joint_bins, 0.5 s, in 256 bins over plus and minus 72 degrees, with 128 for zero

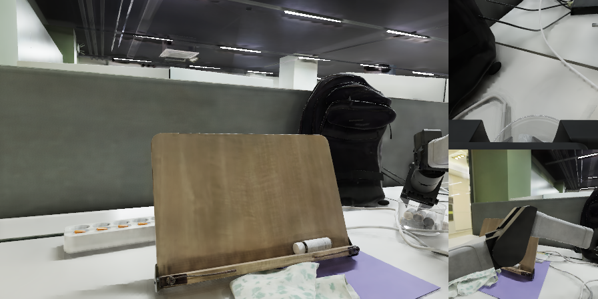R joints -44 166 149 -14 6 18, 516 -499 54, 55 -67 -50, -83 -52 -21, 25. Camera -9 322 281, 91 -41 -10, -40 -91 3

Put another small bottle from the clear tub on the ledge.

128 129 130 127 129 128 90
